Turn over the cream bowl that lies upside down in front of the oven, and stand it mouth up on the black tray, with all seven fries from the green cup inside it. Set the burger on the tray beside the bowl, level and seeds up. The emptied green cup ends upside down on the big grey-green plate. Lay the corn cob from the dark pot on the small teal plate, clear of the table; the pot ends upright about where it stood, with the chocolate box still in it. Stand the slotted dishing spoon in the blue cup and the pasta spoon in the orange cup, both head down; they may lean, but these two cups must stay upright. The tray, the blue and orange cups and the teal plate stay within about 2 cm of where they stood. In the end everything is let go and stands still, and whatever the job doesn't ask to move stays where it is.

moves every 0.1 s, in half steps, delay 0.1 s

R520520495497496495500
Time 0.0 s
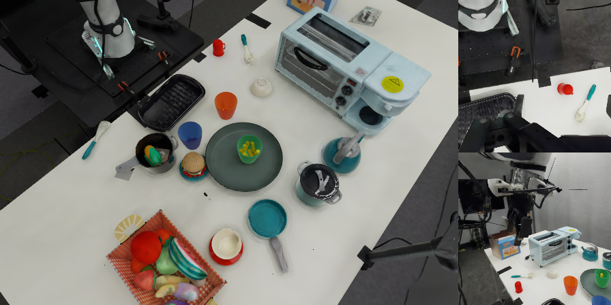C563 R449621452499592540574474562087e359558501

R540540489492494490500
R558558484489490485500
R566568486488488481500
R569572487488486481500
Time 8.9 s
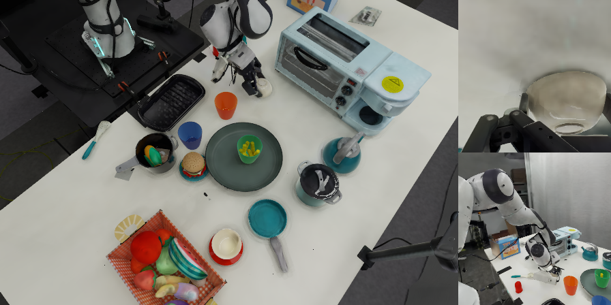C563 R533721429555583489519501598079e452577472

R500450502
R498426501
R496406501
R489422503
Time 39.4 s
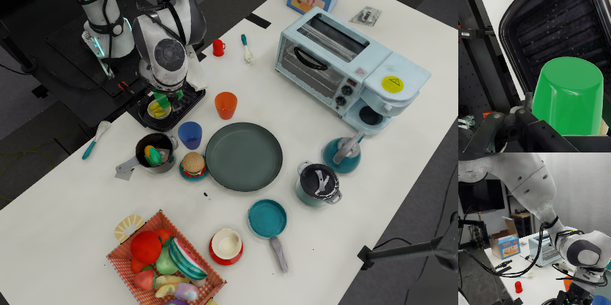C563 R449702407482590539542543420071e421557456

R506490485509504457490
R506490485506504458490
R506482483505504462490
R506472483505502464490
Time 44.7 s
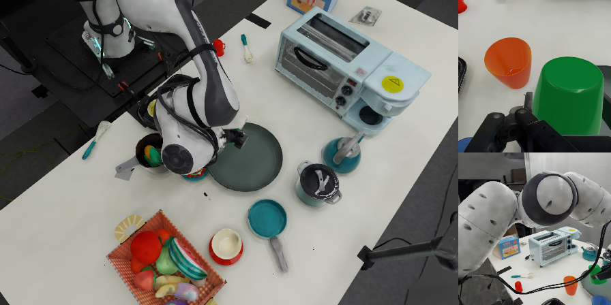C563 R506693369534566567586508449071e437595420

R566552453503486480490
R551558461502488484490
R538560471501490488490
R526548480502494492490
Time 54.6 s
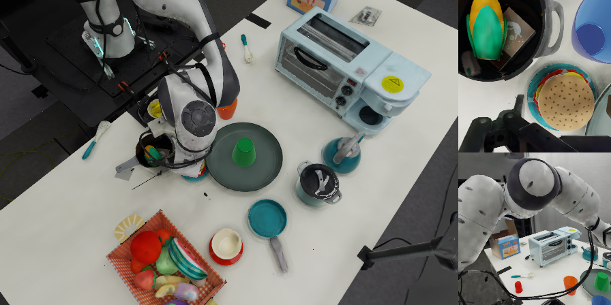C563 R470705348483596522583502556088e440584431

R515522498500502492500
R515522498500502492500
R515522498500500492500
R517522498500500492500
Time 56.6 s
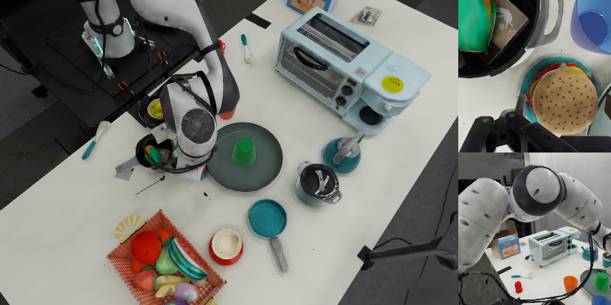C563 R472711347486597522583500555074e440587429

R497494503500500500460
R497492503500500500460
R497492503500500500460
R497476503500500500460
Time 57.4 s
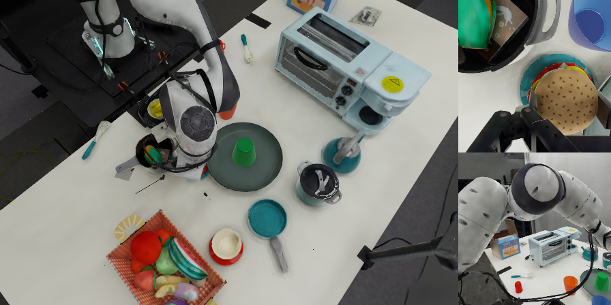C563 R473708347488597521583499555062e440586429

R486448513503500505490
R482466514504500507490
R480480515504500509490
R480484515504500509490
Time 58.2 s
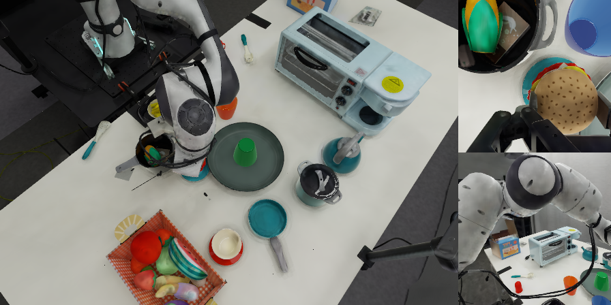C563 R472702347486597522583499556062e438583431

R501494504
R501500504
hold
hold
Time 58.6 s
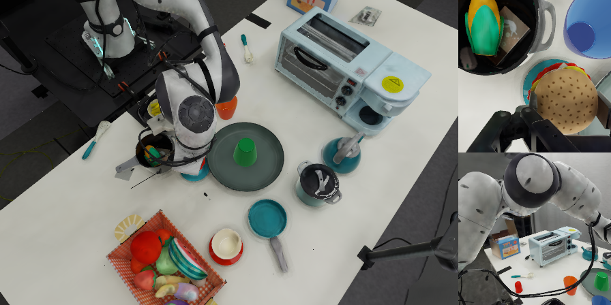C563 R472701348486596522583499555062e438582431

hold
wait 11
R501472496
R499442496498504500490
R496420509498506500490
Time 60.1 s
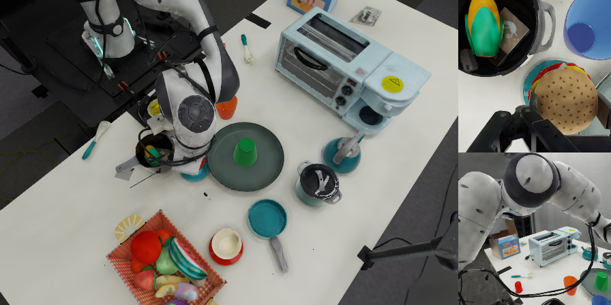C563 R472700348486597522583500555062e438581432

R491408527500508500490
R485416558504510501490
R481428584506512501490
R476446603505514503490
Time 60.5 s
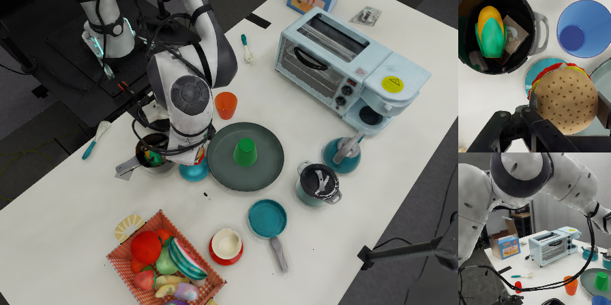C563 R472687350488597520586500551062e433574437

R473458613505516503490
R477474591504512501490
R478482587502512500490
R476488585500514500490
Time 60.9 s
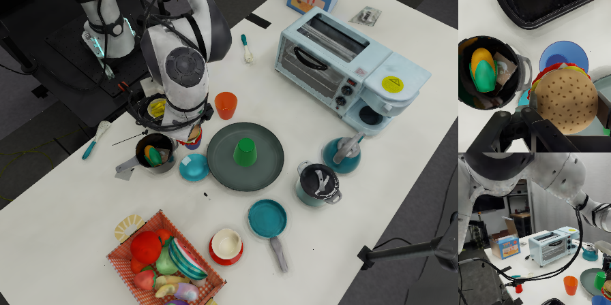C563 R470682363489597523589500545062e428565444

R475494591498516500490
R478496595498518500490
R477500599499520498490
R477502599499520498490
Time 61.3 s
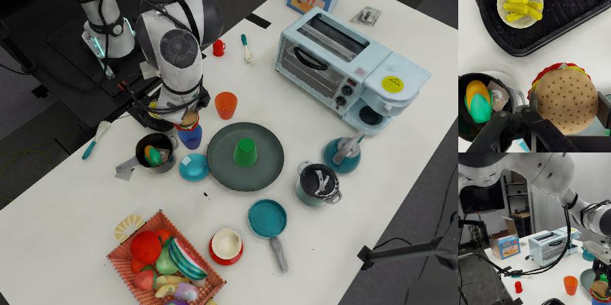C563 R468682374490597524592500539062e422560449

R475506597499520498490
R474508593499520498490
R477514591499518498490
R478518587499518498490
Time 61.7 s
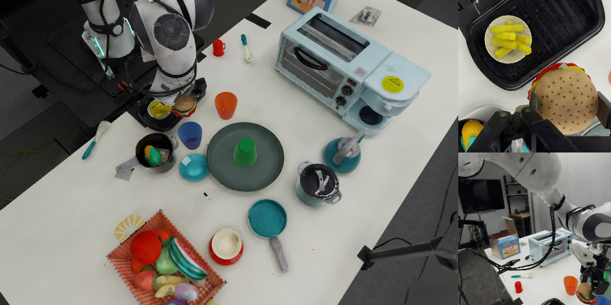C563 R464685390492596525596500529062e414555455

R480524586499518498490
R483526584497518497490
R483528584497518497490
R485528583499520498490
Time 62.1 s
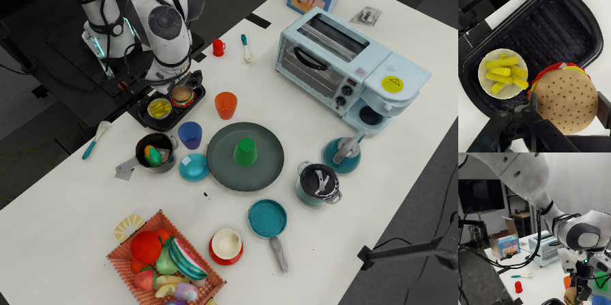C563 R461690402494597525598500521062e408552459

R485528583499520498490
R488528580499520498490
R492530572499518498490
R496534565501516496490
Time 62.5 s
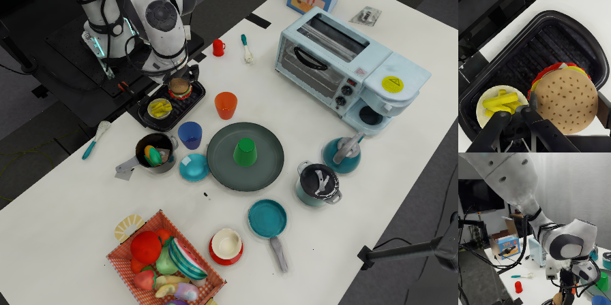C563 R458696414495597525599501513062e404551461

R500538549501514496490
R504540534501512496490
R506530516501510496490
R509532504500508498490
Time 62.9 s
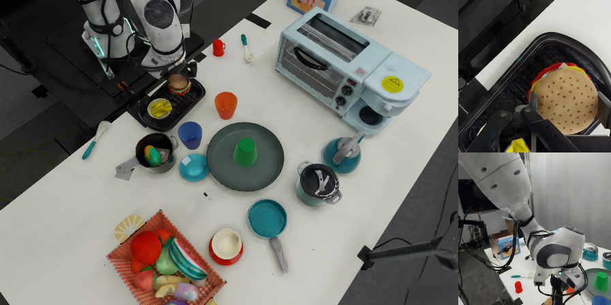C563 R457702422498597526600500508062e404551462

R511532497
R510534492
R511528490
R511526490
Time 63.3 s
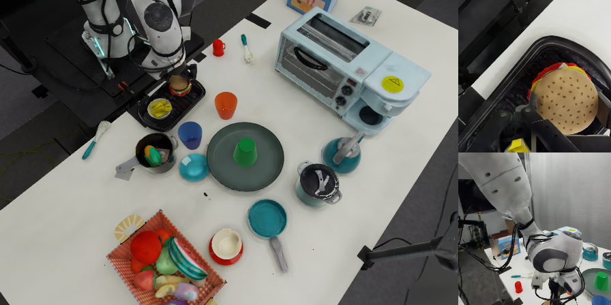C563 R456705423498597526600501505062e407551462

R511524488
R513524489
R514520487
R514520487
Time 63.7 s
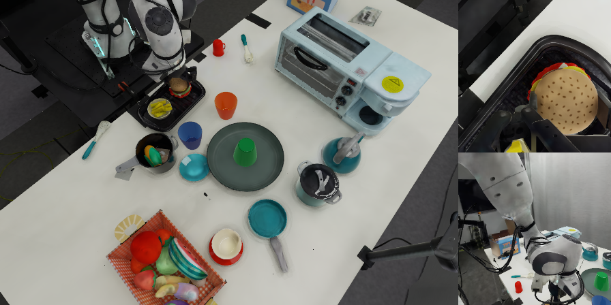C563 R456708423498597526600501505062e410552461

R514520487
R516516486
R516512486
R516508486
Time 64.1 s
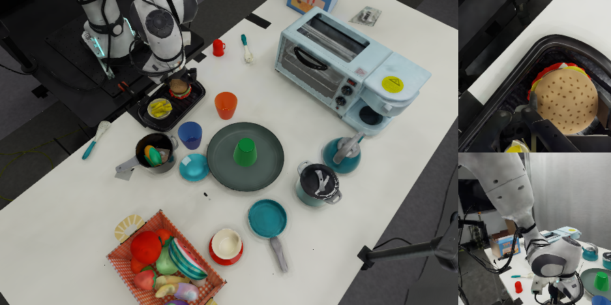C563 R456710423498597526600501505062e412553460

R516506486
R516504486
R514506487
R509504490
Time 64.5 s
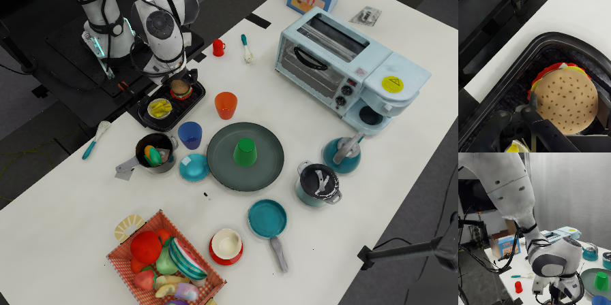C563 R457710422499597526600500506062e413553460

R503504495
hold
hold
hold
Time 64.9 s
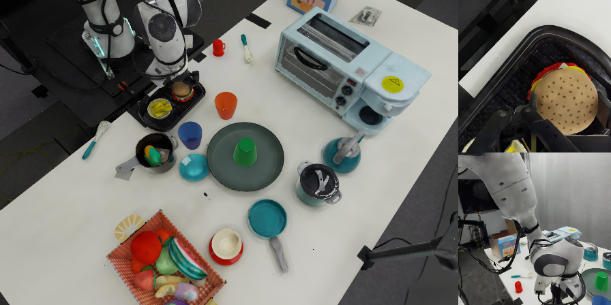C563 R458711421499597525600500506062e415554460

R497498503
R497498503
R497498503
R497498503
R497498503
R497498503
R497498503
R497498503
R497498503
R497498503
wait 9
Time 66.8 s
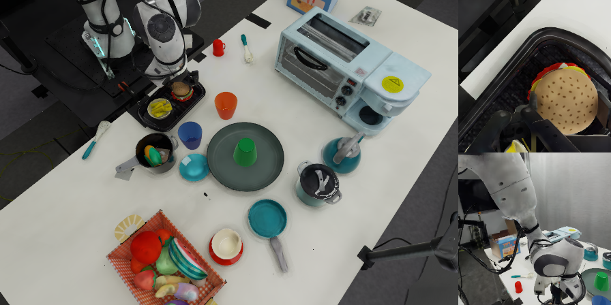C563 R458711422499597526600500506062e415554460

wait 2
R503498497500500500524
R503496497500500500524
R502494499500500500524
R502494499500500500517
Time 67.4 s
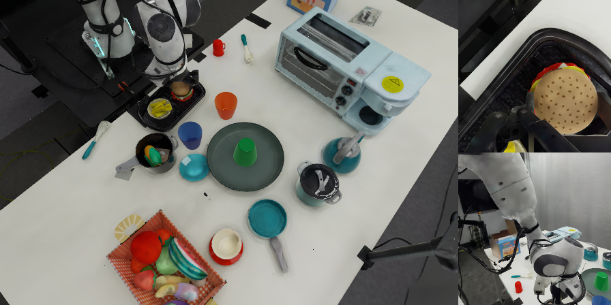C563 R458711422499597526600500506073e414554460

R500494498500500500507
R499494498
R497480497
R496464499
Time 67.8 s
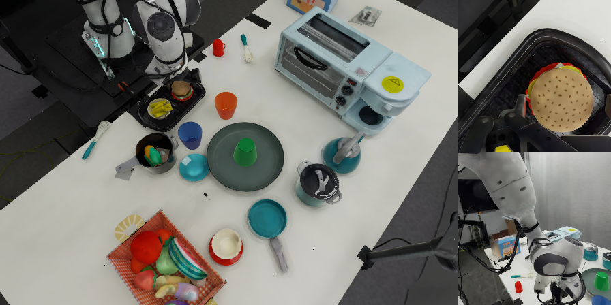C563 R458709422500597526600499506085e412553460

R495448495
R494436490498500501500
R490440475498498501500
R487446464498496500500
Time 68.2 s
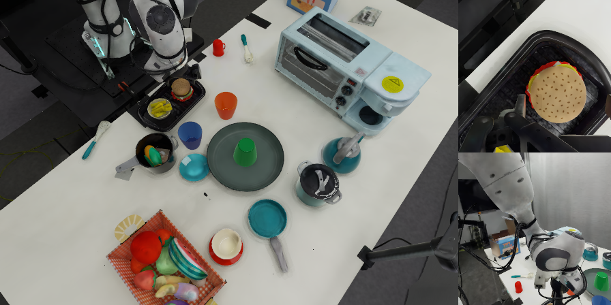C563 R458702421499597526600499509085e406551461

R481460446498494501500
R479472429496490501500
R478480414495486503500
R479488406495482503500
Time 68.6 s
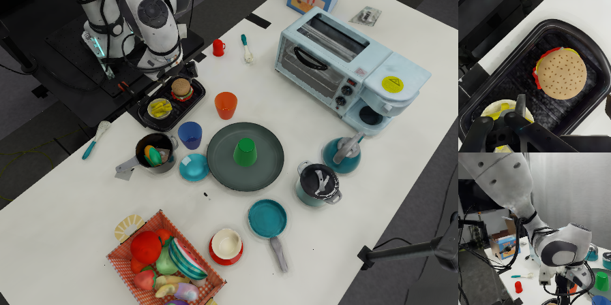C563 R456696413499597524599498512085e401550462

R478492401497480503500
R477496397497480505500
R477500395496478507500
R478502393496478507500
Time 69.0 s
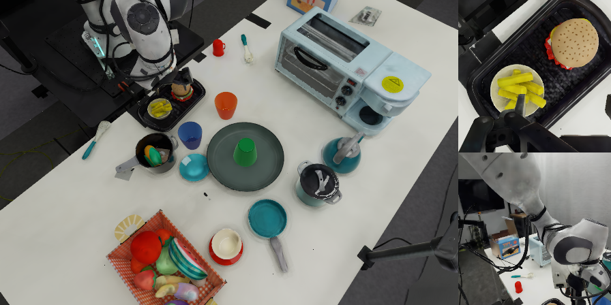C563 R453693401499598522598497520085e402551460

R478504393496478507500
R478504391496478507500
R478504391496478507500
R478504391496478509500
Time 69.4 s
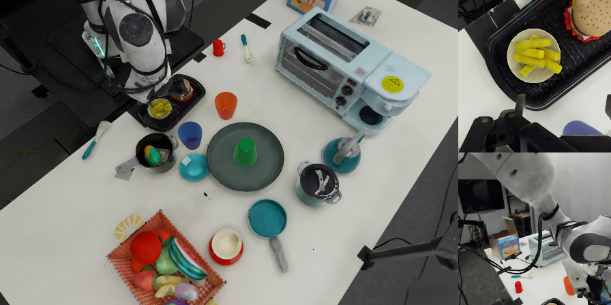C563 R450691388497598520596497529085e406552456

R478504391496476509500
R478506393496476509500
R478508393496476509500
R478510391498476510500
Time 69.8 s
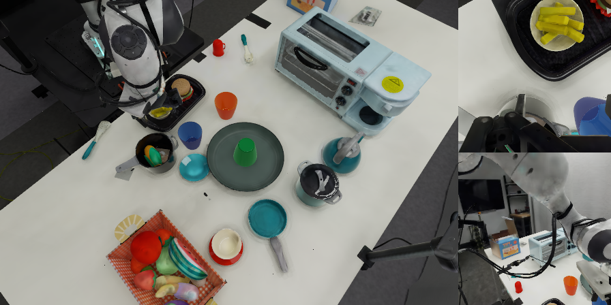C563 R447690376495598517593498537085e410554452

R486512418498482508500
R487512422498484508500
R491514430498484508500
R492512432499484506500
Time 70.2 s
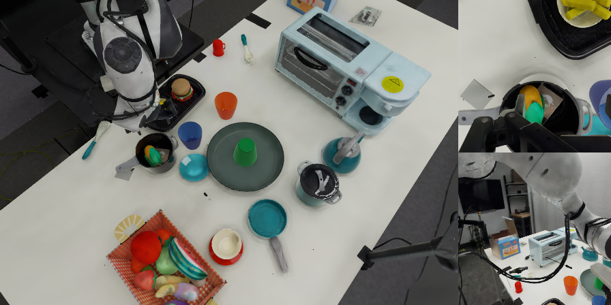C563 R444689364493599515589500545085e414557448

R495514447500488506500
R498514452500490506500
R501514457500490506500
R502514459499490504500
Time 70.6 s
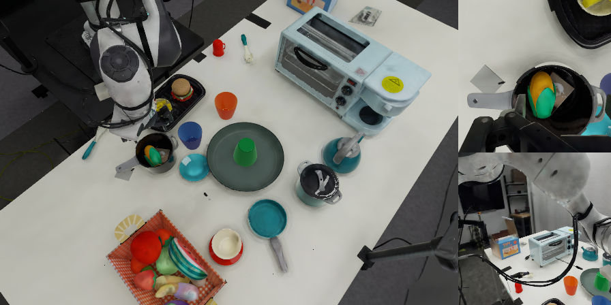C563 R442689358491599514588501548085e416559445

R502514461499492504500
R501514463501492504500
R503514466501492504500
R504516466501492504500
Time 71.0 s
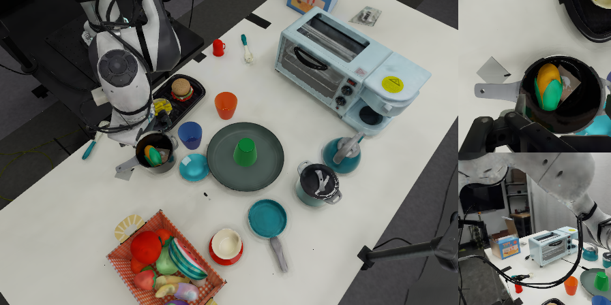C563 R441688355490599513586502550085e417560444

R506516468501492504500
R506518475501494502500
R509518482501494502500
R510518486
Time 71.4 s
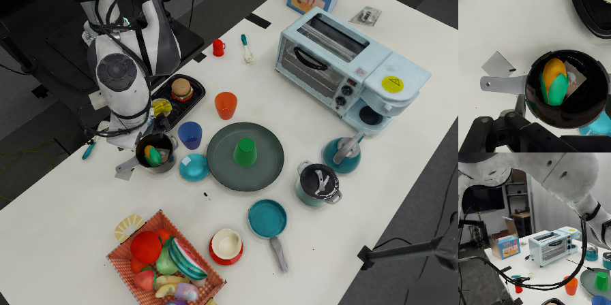C563 R440688352489599513586503552085e418561442

R511516488
R513516489
R513516489
R511516490
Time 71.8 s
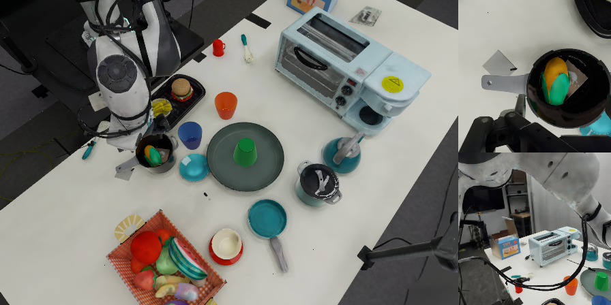C563 R441689352489599513585503553085e419562442

R508512492
R503508495
hold
hold
